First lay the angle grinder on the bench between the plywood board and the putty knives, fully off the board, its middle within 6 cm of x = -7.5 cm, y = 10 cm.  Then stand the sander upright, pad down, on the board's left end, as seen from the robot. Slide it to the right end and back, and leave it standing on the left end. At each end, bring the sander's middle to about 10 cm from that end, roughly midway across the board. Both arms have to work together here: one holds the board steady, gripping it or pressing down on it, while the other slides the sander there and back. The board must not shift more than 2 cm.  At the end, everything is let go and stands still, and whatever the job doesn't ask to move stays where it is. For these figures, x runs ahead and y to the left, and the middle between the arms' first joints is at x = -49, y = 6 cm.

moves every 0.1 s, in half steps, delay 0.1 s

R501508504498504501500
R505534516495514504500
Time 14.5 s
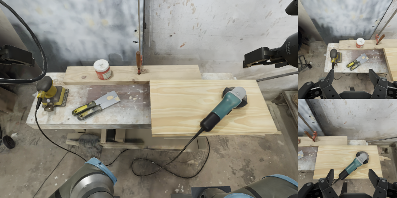C560 R580589327500589546600500501087 L415584324499587550600501501087

R509572533488528507500
R517610542483544510500
R525638544478554511500
R531658539478562511500
R540668530476566511500
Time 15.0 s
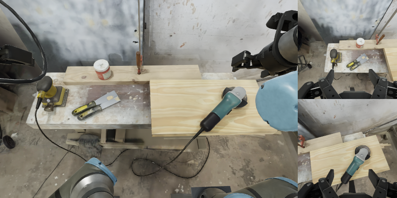C560 R583609334505593535596505473087 L415584324499587550600501501087

R542668516477568510500
R544658502478564507500
R538640491482554503500
R533608488487542502500
R522570489493528500500
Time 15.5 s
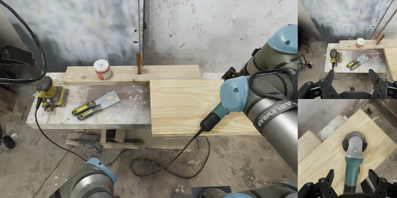C560 R592643336512598515572502431087 L415584324499587550600501501087

R511530494496512501500
R502510499
hold
hold
hold
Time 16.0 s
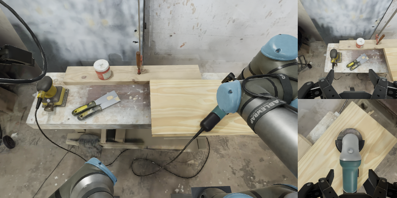C560 R594650335513599511566500425087 L415584324499587550600501501087

hold
R500510500
R501522502
R502534499500502500500
R503536500
R502536499
R503532500
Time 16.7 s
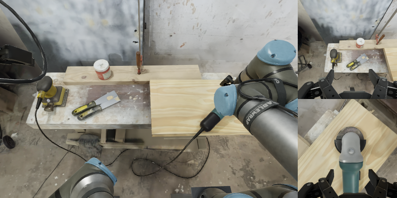C560 R594655336513598512566500425087 L415584324499587550600501501087

R503532498
R504532499
R503534498
R502534499
R502536499
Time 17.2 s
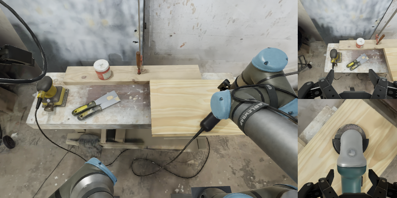C560 R594662336513598512566500425087 L415584324499587550600501501087

R503532500
R503526498
R503518498
R500510497500502500489
R502502499500502500489
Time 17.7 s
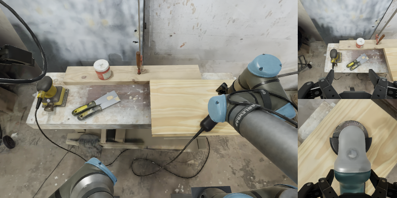C560 R595667336513598512566500425087 L415584324499587550600501501087

R500498497500502500483
R500496497500500500492
R500496500500500500460
R500496500500500500460
R500494500500500500460
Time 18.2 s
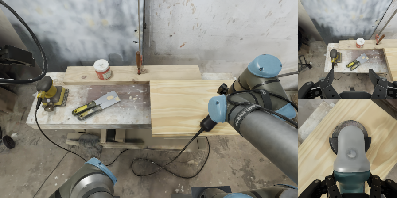C560 R595667336513598511565500424067 L415584324499587550600501501087

R500492500500500500460
R500484500500500500460
R500476503502500499460
R500466503
R501464504
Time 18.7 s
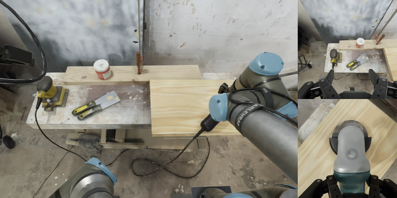C560 R595665335513599511565500424065 L415584324499587550600501501087

R501460504
R501462504
R502460503
R501462504
R502462503
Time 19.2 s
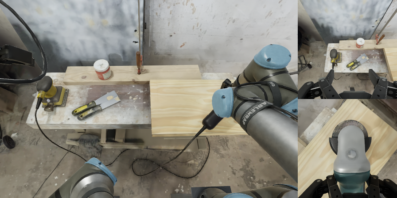C560 R595657335513599511565500424065 L415584324499587550600501501087

R500470503
R501482504
R500492503
R501494504
R502494503
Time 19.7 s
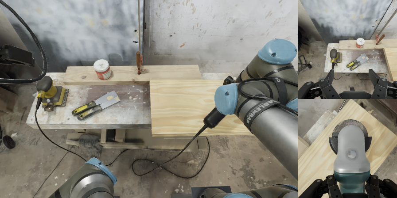C560 R595654335513599511565500424065 L415584324499587550600501501087

R502496503
R501496502
R500496503
hold
hold
hold
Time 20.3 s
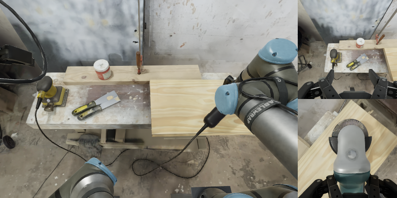C560 R595653336513598511565500424065 L415584324499587550600501501087

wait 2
R488500507500496500490
R454498525500486500490
R403498550498472501490
R344498569498460501490
R297500572498450501490
R255500560500442500490
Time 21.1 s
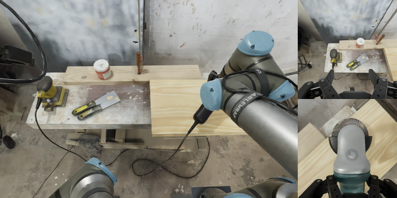C560 R571652346510599514580500440065 L415584324499587550600501501087

R230502539500438500490
R215504513500436500490
R219508485500438500490
R239508460500442500490
R277510444500452500490
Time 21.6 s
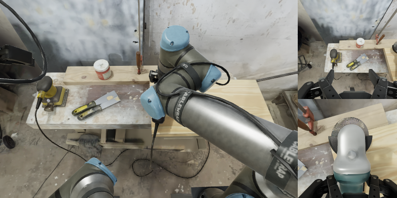C560 R515653350504598517598500480065 L415584324499587550600501501087

R327508445500462500490
R392508458500476500490
R453504480500488500490
R491502494
R500500500
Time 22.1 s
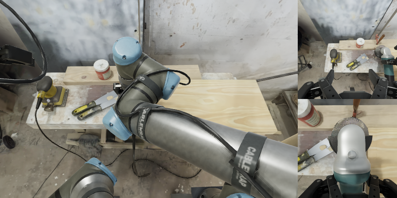C560 R486654341500598518600500502065 L415584324499587550600501501087

hold
hold
R500514500
R500526500
R500536500503500500490
R502536499
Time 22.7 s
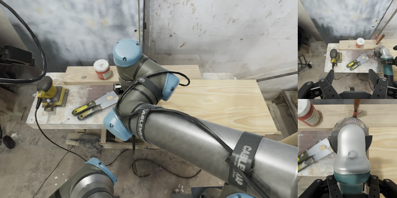C560 R486657341499598518600500502065 L415584324499587550600501501087

R502536499504500499490
R502536499
R502528499
R503528500503500500490
R503530500504500499490
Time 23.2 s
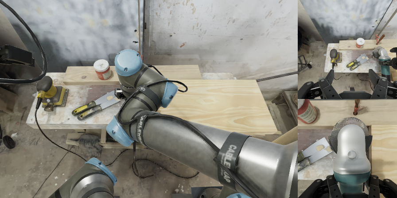C560 R486663341499598520600500502065 L415584324499587550600501501087

R503536498
R502536499503500498490
R502536499503500500490
R503536500504500499490
R502526499
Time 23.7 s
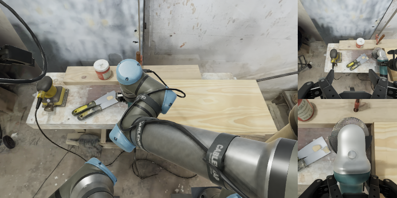C560 R486670341499597523600500502065 L415584324499587550600501501087

R502528499506500498490
R500530500507500500490
R502530499507500500490
R503520500
R503508498500500500522
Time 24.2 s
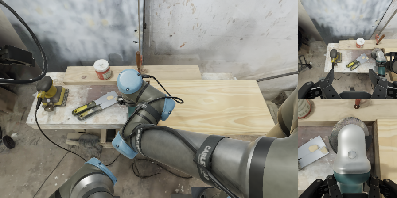C560 R486676341499596528600500502065 L415584324499587550600501501087

R502504499500500500522
R502502499500500500522
R503502500500500500519
R505498496499500498506
R505494496
